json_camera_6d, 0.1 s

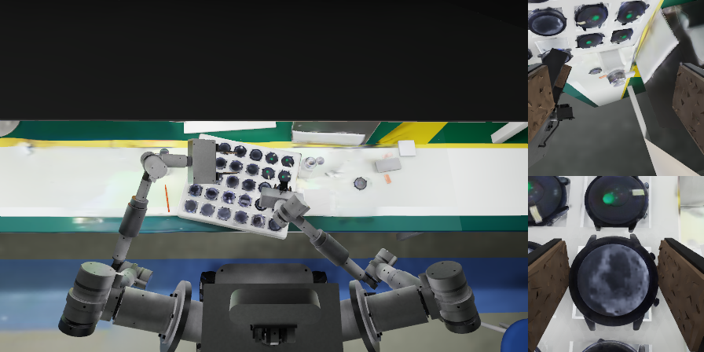R 69 49 1341, 7 -28 96, 99 16 -2, 47. L -112 -47 1258, 81 1 59, -1 -100 2, 64. Camera 1369, 2 -32 -95
{"right": {"position": [0.069, 0.049, 1.341], "rotation": [0.150, -0.947, -0.283, 0.986, 0.163, -0.024], "gripper": 0.047}, "left": {"position": [-0.112, -0.047, 1.258], "rotation": [-0.587, 0.020, 0.809, -0.007, -1.000, 0.020], "gripper": 0.064}}

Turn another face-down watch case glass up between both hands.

{"right": {"position": [0.069, 0.051, 1.346], "rotation": [0.140, -0.949, -0.284, 0.988, 0.154, -0.029], "gripper": 0.035}, "left": {"position": [-0.112, -0.047, 1.258], "rotation": [-0.587, 0.020, 0.809, -0.007, -1.000, 0.020], "gripper": 0.064}}
